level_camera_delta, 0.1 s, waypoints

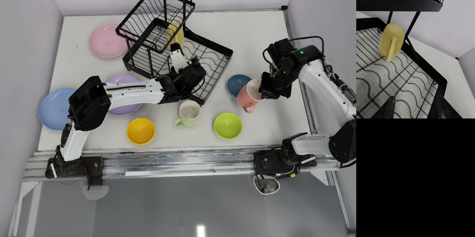R 295 833 446, -17 98 5, -95 -17 24, 5. L 29 828 593, 14 38 91, 88 -47 6, 55. Camera 1009, -1 92 40, 100 2 0

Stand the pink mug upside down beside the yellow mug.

R456472529506499522495 L497440467500505470501
